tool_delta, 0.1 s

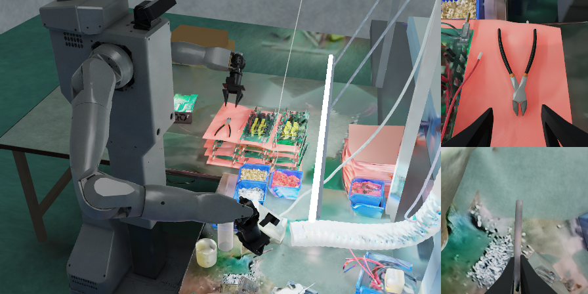R 129 1234 1181, 28 95 10, 59 -9 -80, 6. L 49 1156 2042, -17 71 -68, -97 1 25, 45. Camera 1362, 0 56 83, 100 0 0

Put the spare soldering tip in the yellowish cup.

R477469446495487472495 L500500500500500500499
